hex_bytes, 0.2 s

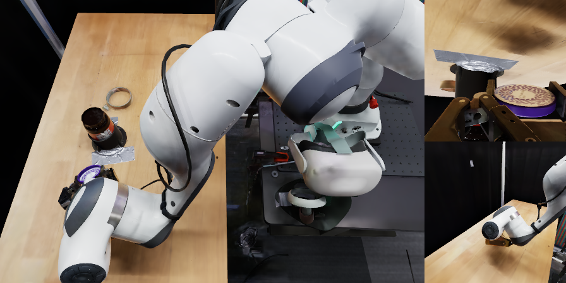R -327 690 261, -35 58 74, -90 2 -43, 66. Camera 745, 0 89 46, 100 0 0

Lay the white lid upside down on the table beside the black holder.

8577FD840800800800B2F
